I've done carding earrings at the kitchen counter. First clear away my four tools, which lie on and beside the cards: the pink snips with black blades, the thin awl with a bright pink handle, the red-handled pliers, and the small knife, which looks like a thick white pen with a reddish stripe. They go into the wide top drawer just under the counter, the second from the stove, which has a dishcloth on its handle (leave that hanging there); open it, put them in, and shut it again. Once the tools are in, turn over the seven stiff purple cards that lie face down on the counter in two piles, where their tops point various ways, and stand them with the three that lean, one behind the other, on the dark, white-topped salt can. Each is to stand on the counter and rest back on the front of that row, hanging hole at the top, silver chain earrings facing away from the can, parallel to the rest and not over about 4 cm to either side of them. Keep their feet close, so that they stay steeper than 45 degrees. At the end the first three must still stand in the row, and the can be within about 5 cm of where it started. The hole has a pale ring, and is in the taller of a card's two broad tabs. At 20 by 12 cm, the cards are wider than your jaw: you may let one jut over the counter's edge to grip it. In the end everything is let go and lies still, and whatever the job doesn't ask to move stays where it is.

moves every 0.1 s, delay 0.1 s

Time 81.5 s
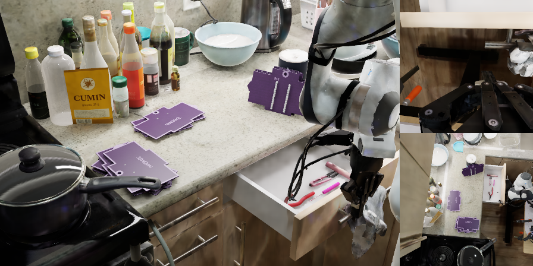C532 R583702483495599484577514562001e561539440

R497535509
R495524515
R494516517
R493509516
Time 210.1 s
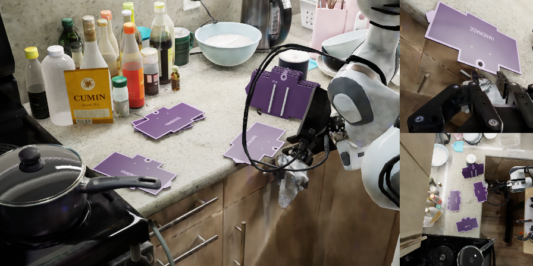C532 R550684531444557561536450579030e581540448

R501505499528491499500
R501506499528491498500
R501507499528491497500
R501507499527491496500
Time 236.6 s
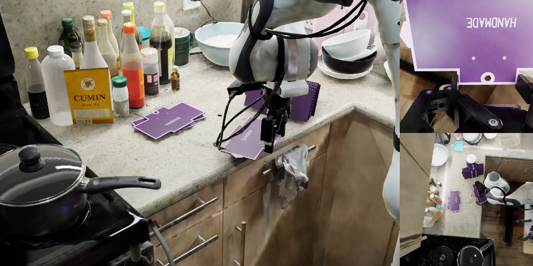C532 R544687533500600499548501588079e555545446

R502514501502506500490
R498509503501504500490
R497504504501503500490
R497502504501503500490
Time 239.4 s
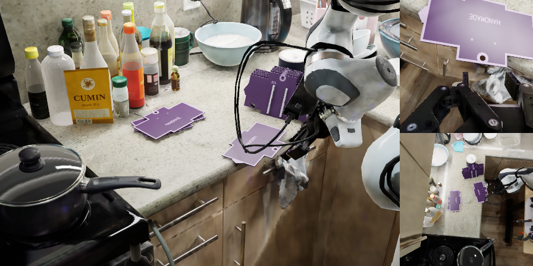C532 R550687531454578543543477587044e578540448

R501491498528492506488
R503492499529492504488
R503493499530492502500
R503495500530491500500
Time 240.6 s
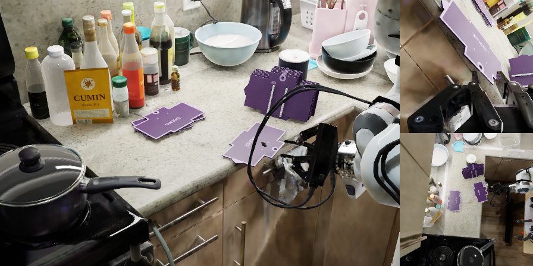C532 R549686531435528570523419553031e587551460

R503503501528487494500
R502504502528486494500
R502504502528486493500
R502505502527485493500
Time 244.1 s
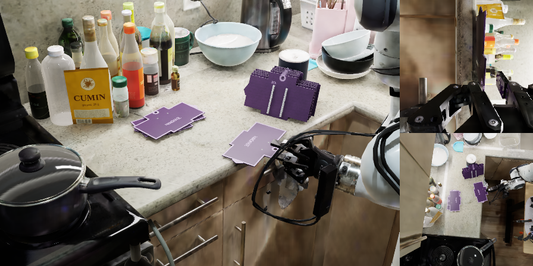C532 R541686534415498552502400498031e590571474

R499504504
R499504504
R498503504498501499470
R497501504499501499470
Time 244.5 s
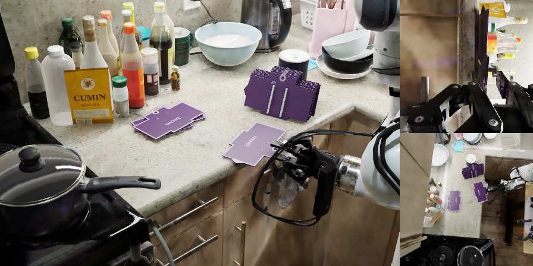C532 R541688534415499553500400499027e589571474

R498500503499500500474
R500499501499500500484
R501499501499500500494
hold
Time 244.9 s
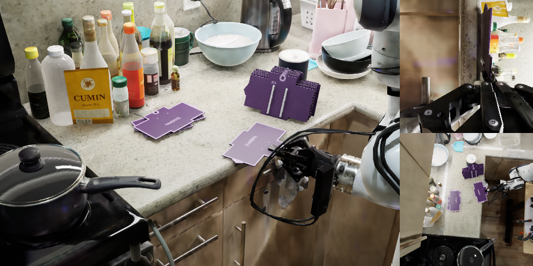C532 R540688535415500553500400500003e589571474

R501478500
R501457500
R501458499
R501465495
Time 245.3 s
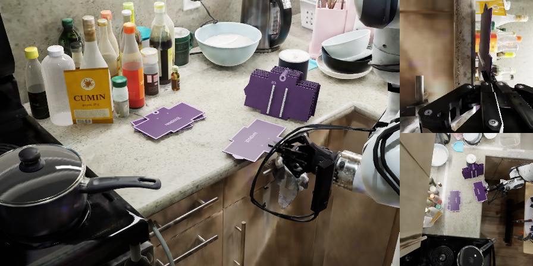C532 R540682537415499553501400500003e589568472

R501478492
R500489489
R500495490
R499496491
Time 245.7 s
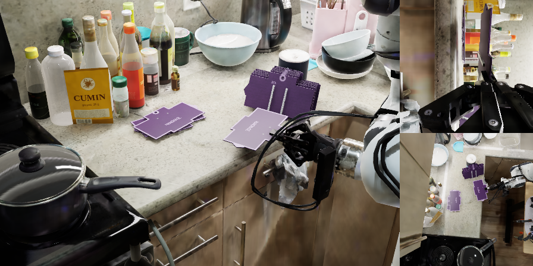C532 R540678537416500554500400500003e589563469

R500495493
R500494496
R500495498
R500497499
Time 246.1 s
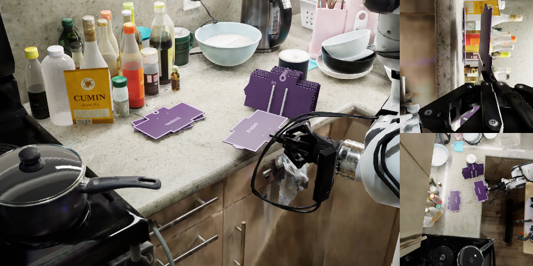C532 R540677535416501554500400501003e589562468

hold
hold
hold
hold
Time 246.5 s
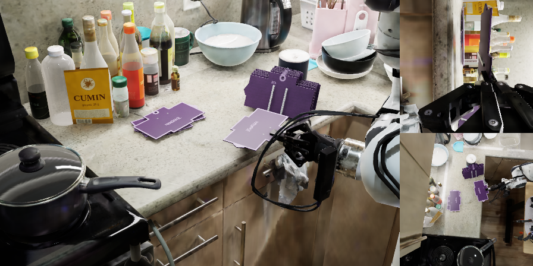C532 R540677535415500553500400501003e589561468

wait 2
R500495502493500503498
R500490503486500506498
R500484505479499509498
R500479505475499509498
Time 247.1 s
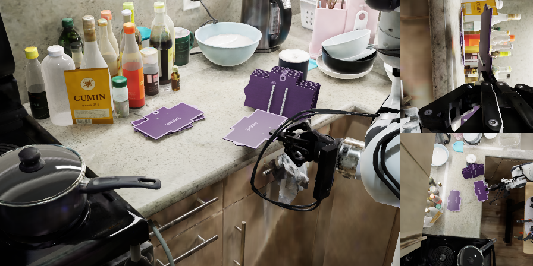C532 R540676536415501553505401510003e589559467

R500475505473498508498
R500474504472498507498
R500473504471497506498
R500474503471497506498
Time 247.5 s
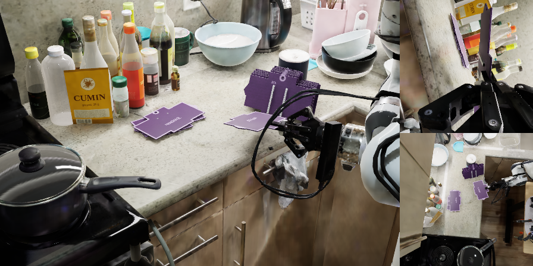C532 R540670538413508549511407535003e589553462

R499474503471497504498
R498475503470497503498
R497475504470497501498
R496475505470496499498
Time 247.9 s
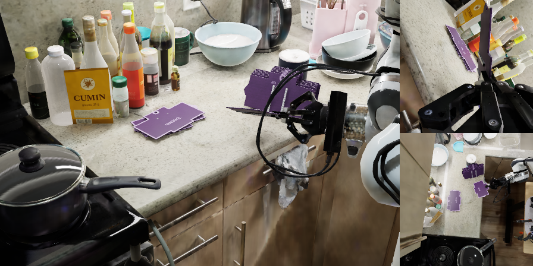C532 R541663538411518542513421560003e588546455

R495476507471497496498
R495477509471497495498
R495478511472498492498
R496480512473499491498
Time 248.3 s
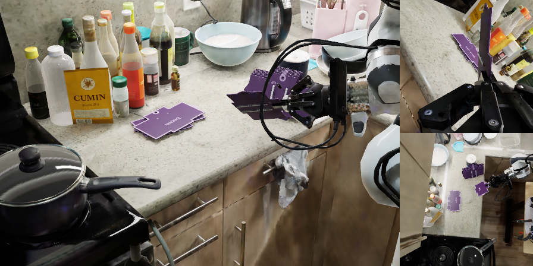C532 R541657539411532531506439579003e586540448

R496482513474501488498
R496484514475502487498
R496486515476503485498
R496487516477505484498
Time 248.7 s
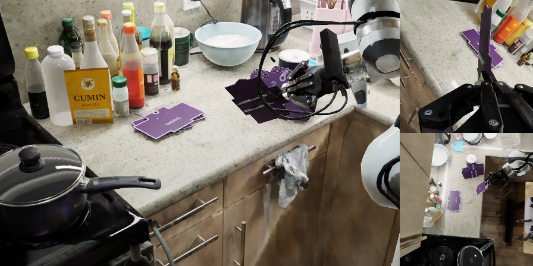C532 R541652542416551521498460592003e583537443

R496488518479507482498
R495490520480508482498
R495492521481509481498
R495494522482511481498
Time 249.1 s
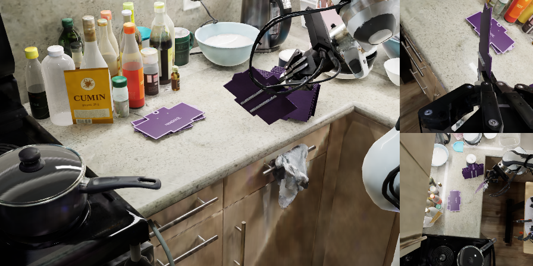C532 R541649546429569513497479598003e580535440

R495498522483512480498
R495500523484513480498
R495503523484514480498
R495506525485515480498
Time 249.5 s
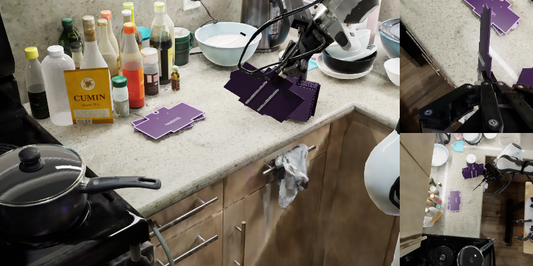C532 R542647550447584508504493600003e577535440

R495510526486516480498
R494512527486517480498
R494512527487518481498
R493512526487518481498
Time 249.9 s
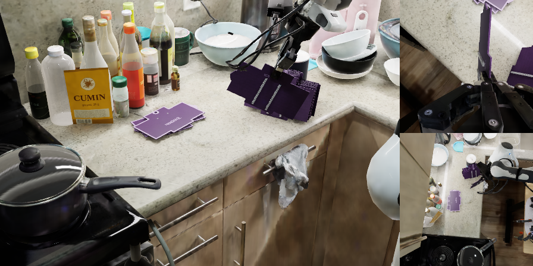C532 R542648556466594504519502598003e572538444

R494511524486519481498
R494510523486519481498
R494510523487520481498
R494510523488520481498
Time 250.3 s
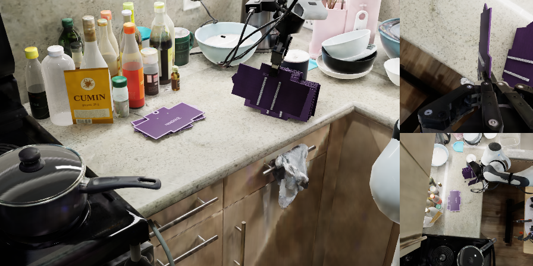C532 R542649561484599498537508593003e567544450

R497513524491515486498
R499516526494509490498
R502521525496505494498
R504523524496503496498
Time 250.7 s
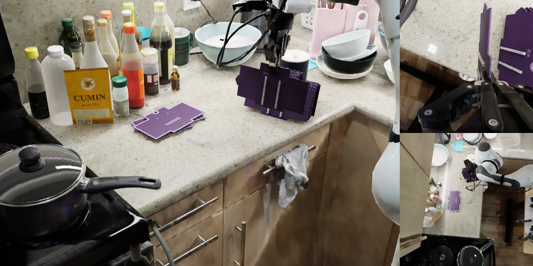C532 R544652567493600494548509588003e563551456

R503526520497502498498
R500526516497502499498
R496524512497501499498
R492518509
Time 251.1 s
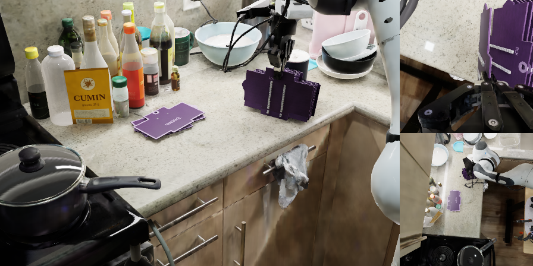C532 R548659572496600493549508587003e563556461

R490515508
R489513508
R490512507
R490511506
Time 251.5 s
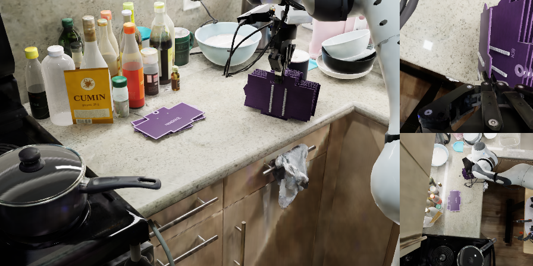C532 R549662574497600493549508587003e563560464

R490511506
R490511506498500502498
R490510506497500502498
R489509504497500502498
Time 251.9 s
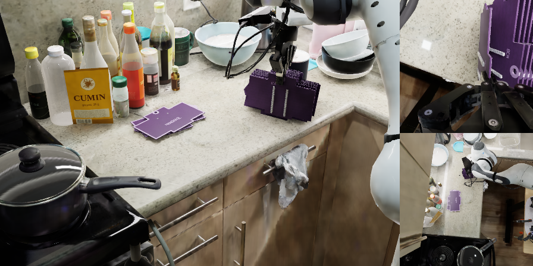C532 R550663576497600493550507586003e563562465

R487507502497500502498
R485506501497499503498
R484505499497499503498
R485505499497499503498
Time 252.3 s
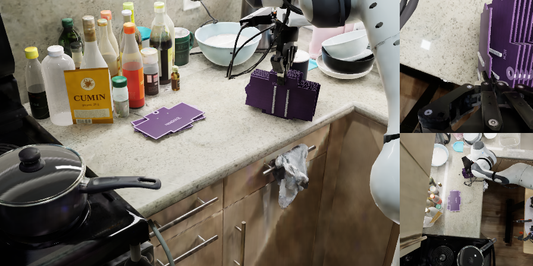C532 R551664577498600493550507586003e563563466

R485505498497499503498
R487505499
R491504500
R495503500
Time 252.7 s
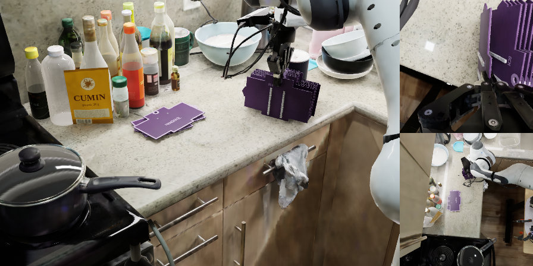C532 R548665576495599491549511586003e562564467

hold
hold
hold
hold
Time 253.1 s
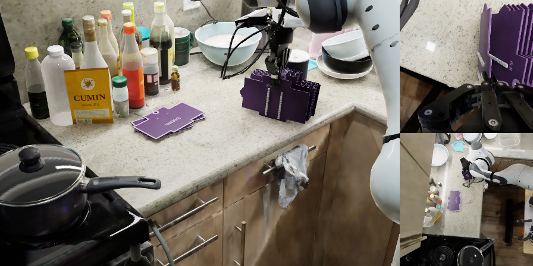C532 R547665577495599490549511587003e562565468

hold
hold
hold
hold
R502499499
R502499499
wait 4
R500499498500500500514
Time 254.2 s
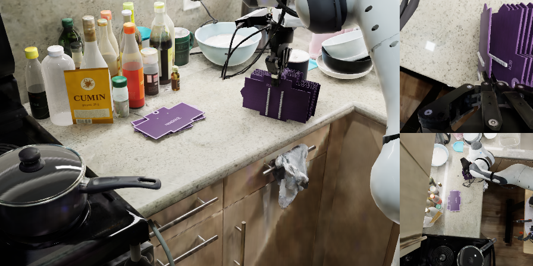C532 R547665577495599491549511586003e562565467

R500499499500500500512
R500498499500500500510
hold
R501486500
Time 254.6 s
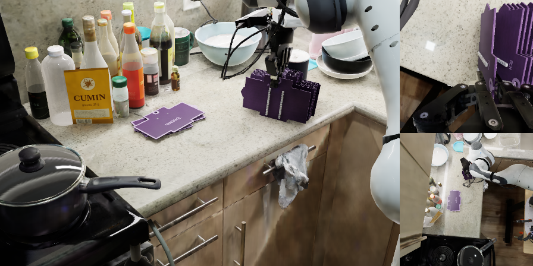C532 R547665576495599490549511586015e562565467

R501474501
R497464495502493500500
R493459489504485500500
R488469478506479499500
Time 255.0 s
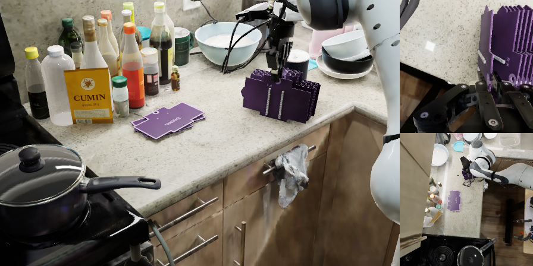C532 R546658577494600492544510589015e562561465

R486482467507476498500
R483495463508475498500
R480503460508474498500
R476506466508474499500
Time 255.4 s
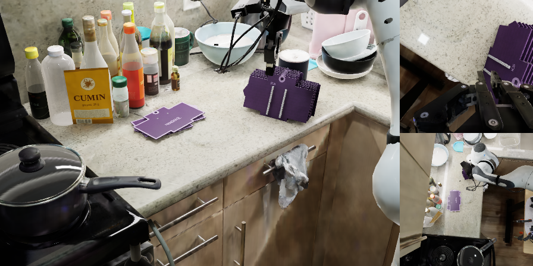C532 R540654569496600497522504597015e561553457

R473507473509474499500
R470508484509474499511
R468509492510474499511
R465510501510474499515
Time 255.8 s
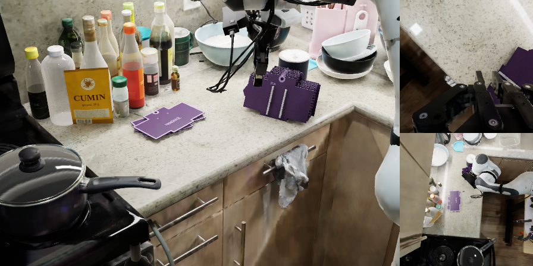C532 R531657562495600503496497600027e559548452

R462511506510473499506
R461511510510473499512
R459513513510474499506
R459516516510474499514
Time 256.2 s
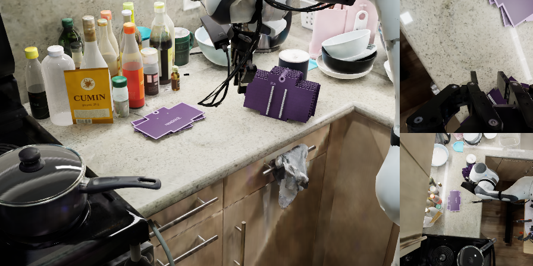C532 R519660561493599509471489595038e557548451

R458518517510474499508
R457518519510474499514
R455517521510474499507
R454516523510474499513
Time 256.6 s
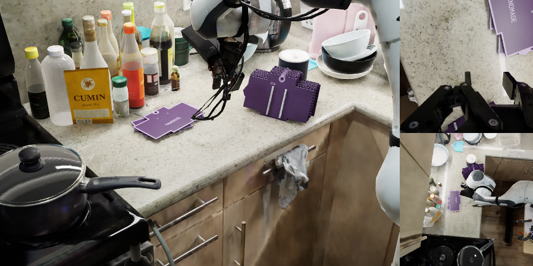C532 R507665562490599514447483583054e554551453

R453516524510474499507
R453516524510474500512
R453516525510474500506
R453517525510474500514
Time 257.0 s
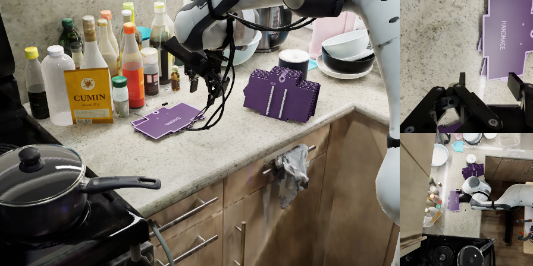C532 R494670564486597518428478565066e551557456

R453517525510474500508
R452517525510474501514
R452517526510474501507
R453516526510474502513
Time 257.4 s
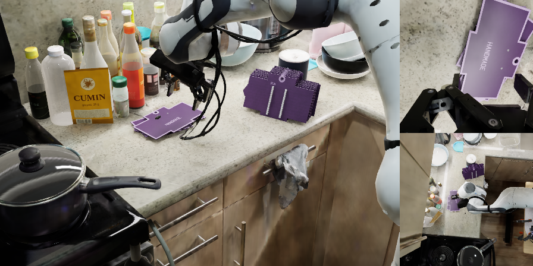C532 R481674566481596521413474542082e548564460

R455515526510476502507
R466512524508482502505
R478507522510471497500
R488503520514457493500
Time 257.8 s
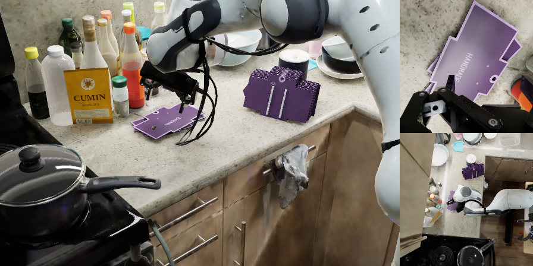C532 R471678568477595522405473518089e546570463

R494500518516446490500
R497499517517441488500
R498498516518439487500
R498499514518438487500
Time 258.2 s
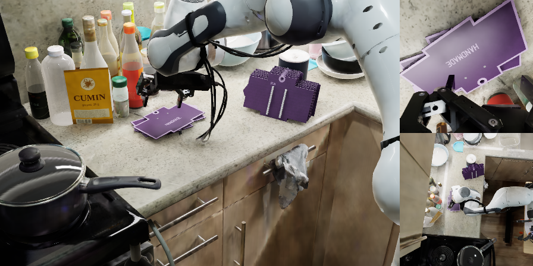C532 R470679569476594522410487458089e548573466

R494505518513457491500
R491509522508475495500
R489512525504489498500
R490510522502495500500
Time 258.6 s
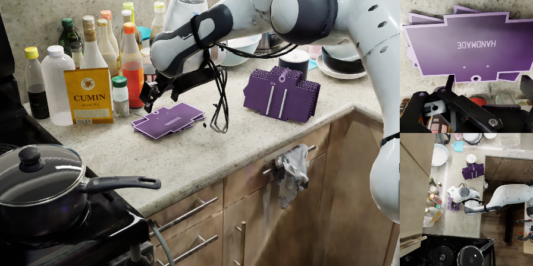C532 R468680571475594522430499428089e550576468

R490509522
R492508521
R492506521
R493506520
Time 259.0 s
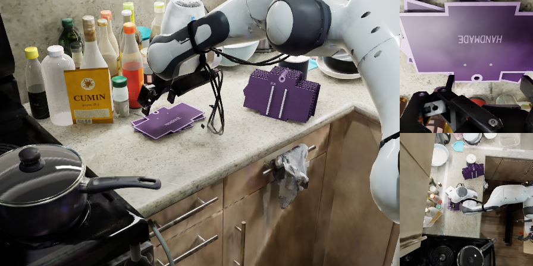C532 R466683573475594522432499427089e549582470

R493506520
R494506520
R495506519
R497504518
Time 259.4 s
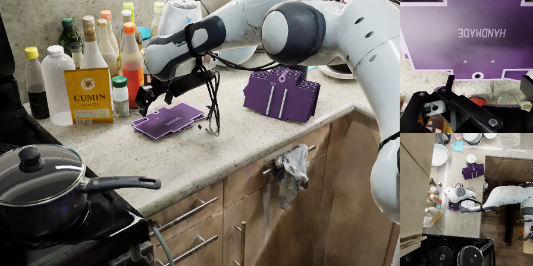C532 R464685575475594521432498427089e547586471

R499502516
R500501514
R501500513
R501499512
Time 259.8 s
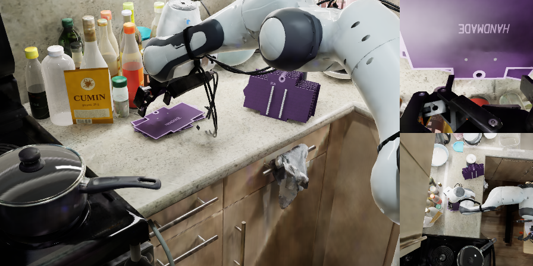C532 R464686576474594522432498427089e547589471

R502499512
R501499510
R500499508
R500498505
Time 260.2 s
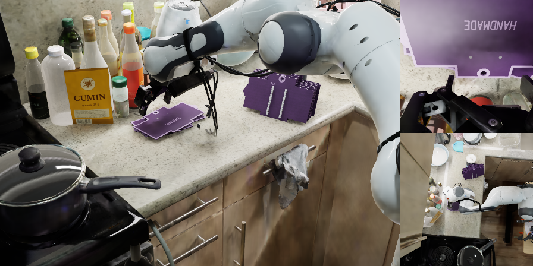C532 R464686578475594523432500426089e547591471

R501498503
hold
hold
hold
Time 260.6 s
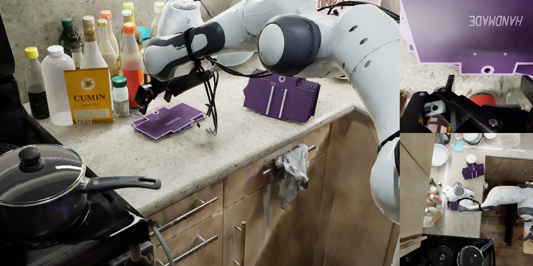C532 R464685580474594523432500427089e547592472

R500500498
R500500498
hold
hold
hold
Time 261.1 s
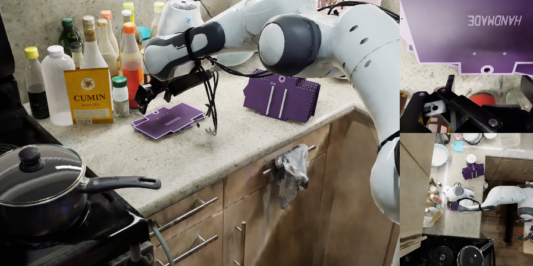C532 R464686580474594523432499427089e547592472

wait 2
R501507498
R501514497
R501514498
R500511499
R500506501
R499502503
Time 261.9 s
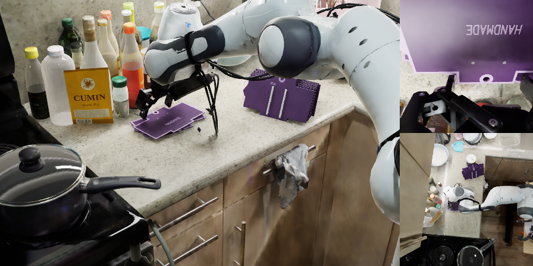C532 R465689578475594522432499427089e547593472

R499500503
R499500503
R499500503
R499501503
R499501502
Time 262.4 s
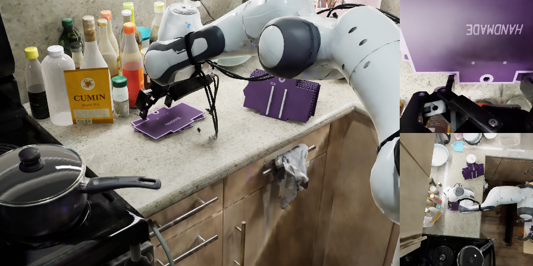C532 R464689579475594522432499427089e547593472

hold
R500502501501500499477
R501502501501500499477
R500501501500500500481
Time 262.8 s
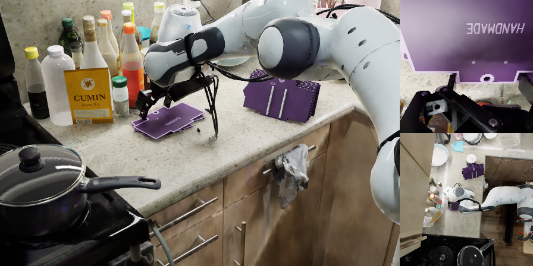C532 R464689579475594523432500427079e547593472

R501501500500500500488
R501479500500500500488
R501457500500500500488
R501459499
R503467497
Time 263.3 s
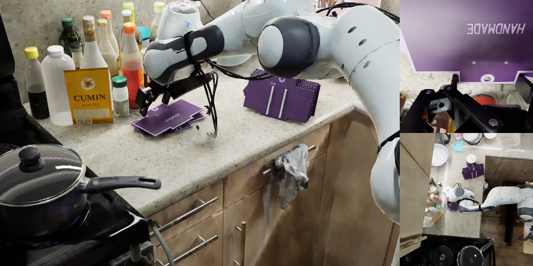C532 R463683581474593526432501427079e547592471

R505482492497500498490
R506494490496500498490
R506498490496500498490
R506498490496500499490
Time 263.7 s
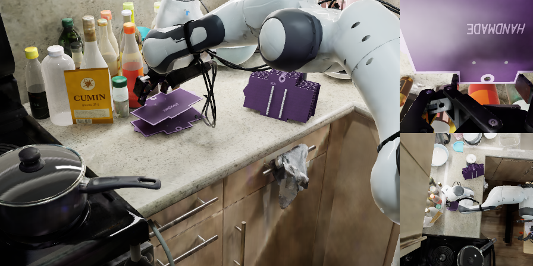C532 R463679581474593526432501427079e547588471

R505496492497500499490
R504495495
R502495496
R500497498
